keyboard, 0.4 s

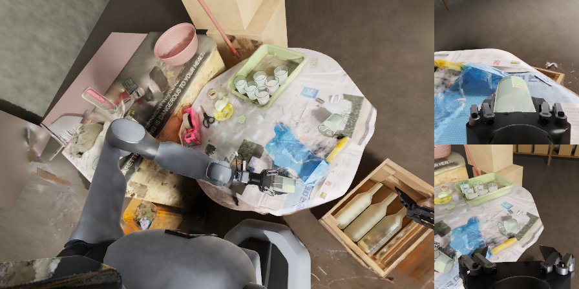R 265 561 103, -15 58 80, 98 0 18, 90. L -23 840 184, 80 60 -11, -29 22 -93, 64. Camera 868, -33 84 42, 93 37 0

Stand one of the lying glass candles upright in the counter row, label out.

L> r13 x17
